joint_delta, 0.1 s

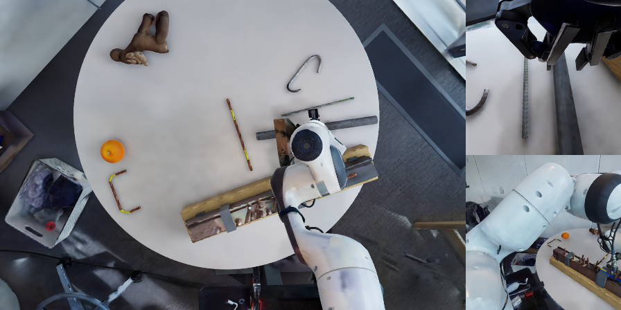R joints 4 54 -2 -88 -26 141 104, 702 -21 36, 5 -29 -95, -99 -14 -1, 47. Camera 757 231 1100, -13 1 -99, 1 -100 -1

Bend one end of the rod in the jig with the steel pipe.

R488524510524509499481499
